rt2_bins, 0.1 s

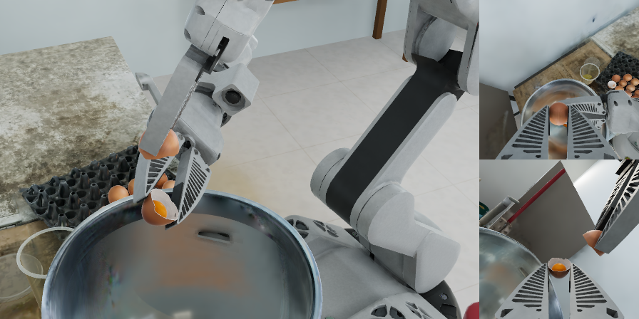R 691 299 369, 70 72 -5, 49 -43 76, 40. L 680 293 460, 46 -16 -87, -66 -72 -21, 34. Base. Camera 887 755 805, -44 -66 -61, -83 55 0

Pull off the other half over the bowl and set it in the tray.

0 127 129 127 118 117 129 177 128 128 129 128 128 128 188 128 128 128
